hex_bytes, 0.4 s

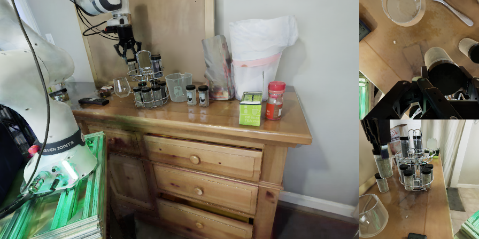R -272 137 1000, 0 100 -1, 88 1 48, 45. Camera 340, -5 45 89, 99 10 0

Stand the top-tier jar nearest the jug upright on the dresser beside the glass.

801806B408008077EFF12
